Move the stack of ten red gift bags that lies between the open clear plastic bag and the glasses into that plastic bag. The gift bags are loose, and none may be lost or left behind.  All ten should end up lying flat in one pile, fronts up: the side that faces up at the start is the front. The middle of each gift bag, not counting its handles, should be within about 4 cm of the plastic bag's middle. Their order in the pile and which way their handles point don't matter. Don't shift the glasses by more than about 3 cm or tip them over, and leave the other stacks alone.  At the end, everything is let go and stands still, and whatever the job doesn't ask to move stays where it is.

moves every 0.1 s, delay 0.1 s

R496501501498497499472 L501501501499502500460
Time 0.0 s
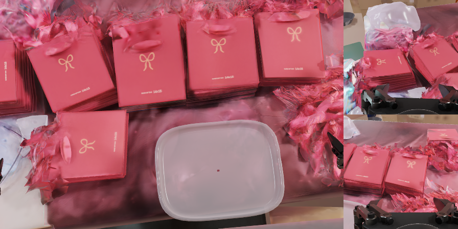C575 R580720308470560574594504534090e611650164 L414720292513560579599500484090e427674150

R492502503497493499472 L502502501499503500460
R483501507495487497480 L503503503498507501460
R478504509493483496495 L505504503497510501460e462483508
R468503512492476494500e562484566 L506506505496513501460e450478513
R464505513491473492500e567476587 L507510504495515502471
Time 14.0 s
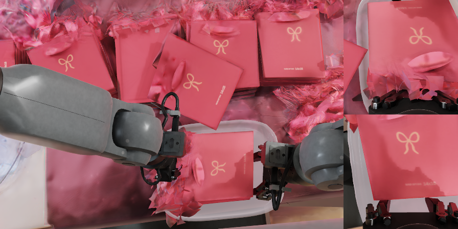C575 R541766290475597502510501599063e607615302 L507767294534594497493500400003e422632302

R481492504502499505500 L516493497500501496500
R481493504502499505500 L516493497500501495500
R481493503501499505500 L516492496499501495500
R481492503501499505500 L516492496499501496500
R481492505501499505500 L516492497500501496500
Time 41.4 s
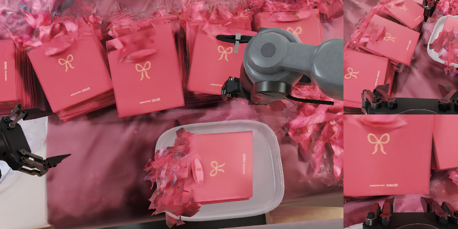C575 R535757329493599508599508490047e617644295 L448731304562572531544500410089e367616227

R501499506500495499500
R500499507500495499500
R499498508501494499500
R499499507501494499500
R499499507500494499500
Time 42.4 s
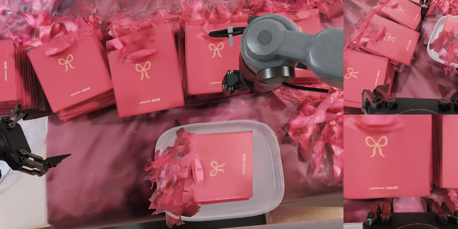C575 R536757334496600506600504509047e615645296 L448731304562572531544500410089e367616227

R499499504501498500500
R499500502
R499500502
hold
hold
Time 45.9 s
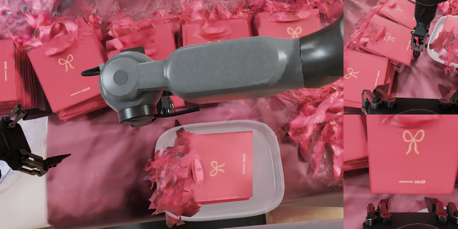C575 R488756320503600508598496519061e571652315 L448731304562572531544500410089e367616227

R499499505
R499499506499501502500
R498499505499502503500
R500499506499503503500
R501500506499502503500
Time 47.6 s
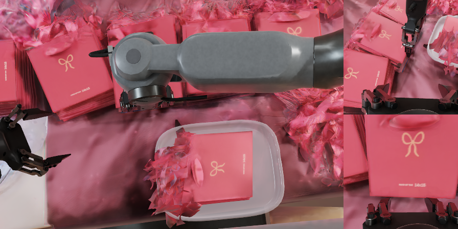C575 R486755325496600505599503515061e576655313 L448731304562572531544500410089e367616227

R505479487501499500500
R507464490
R517455494503496501528
R527454496505493502528
R543459496506491501521
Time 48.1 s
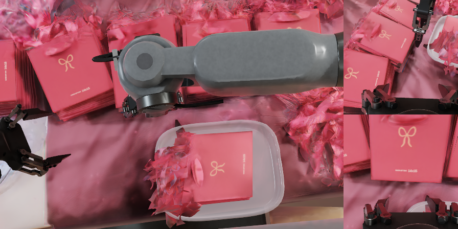C575 R491742319495600507598504519076e584649312 L448731304562572531544500410089e367616227

R552464497507491501506
R563471497507491500500e566463470
R570476496506491501500e571462458
R579482498506493500500
R583486497506495500500
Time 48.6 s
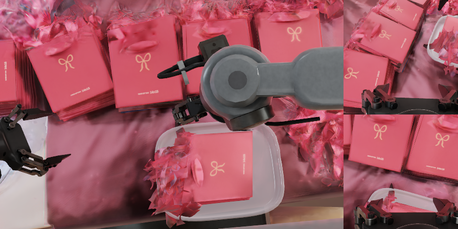C575 R518727317490598517593503538089e612634298 L448731304562572531544500410089e367616227

R580491493504496500500
R578494492502498500500e556490408
R566497493e537473424
R555497495501502500500
R539496499
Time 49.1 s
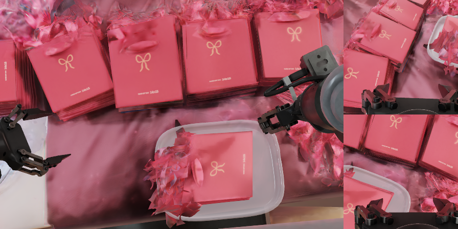C575 R551724315489597520589501545089e639626264 L448731304562572531544500410089e367616227

R535495500e504454468
R526495501e502467476
R517495503e501480484
R507495504
R500498502
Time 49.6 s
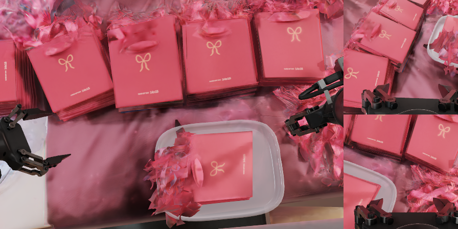C575 R561724314489597521590501544089e641613255 L448731304562572531544500410089e367616227

hold
hold
hold
hold
hold
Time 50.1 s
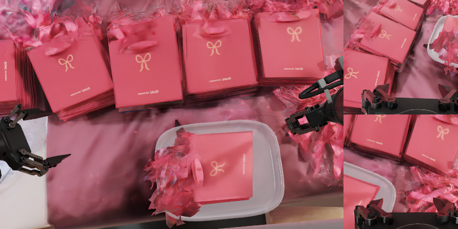C575 R561723315489597522590501544089e641613255 L448731304562572531544500410089e367616227

hold
hold
hold
hold
hold
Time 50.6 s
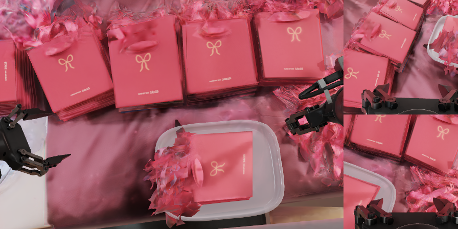C575 R561723314489597521590500544089e641612255 L448731304562572531544500410089e367616227

hold
hold
hold
hold
hold
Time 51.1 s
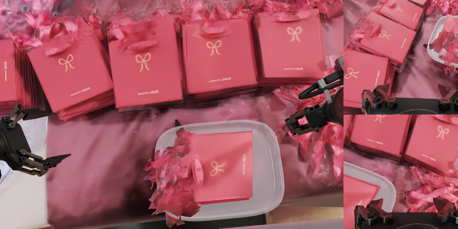C575 R561723314489597521590500544089e641612255 L448731304562572531544500410089e367616227

done
